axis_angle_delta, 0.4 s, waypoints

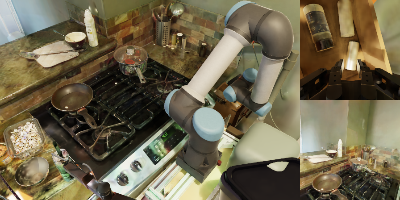R 558 87 103, 33 17 -93, 92 -28 28, 28. Camera -534 -210 1052, 52 50 -69, 69 -72 0

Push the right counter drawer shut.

position: -1.1 -1.4 2.9; rotation: -0.46 0.38 0.80 6.6; gripper: 1.9
